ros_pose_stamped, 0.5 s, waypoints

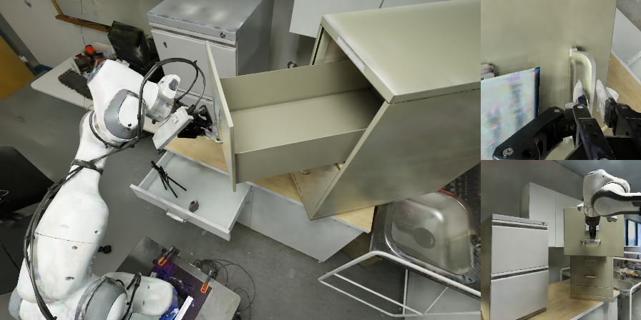R 497 -19 538, 46 -48 -75, -52 54 -66, 13. Camera 102 -346 1116, 49 28 -82, 50 -87 0
pose: {position: {x: 0.4971, y: -0.0195, z: 0.5380}, orientation: {x: -0.349, y: 0.867, z: -0.330, w: 0.132}}
gripper: {position: 0.0125}

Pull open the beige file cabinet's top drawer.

pose: {position: {x: 0.4586, y: 0.0176, z: 0.5311}, orientation: {x: -0.341, y: 0.873, z: -0.323, w: 0.128}}
gripper: {position: 0.0003}
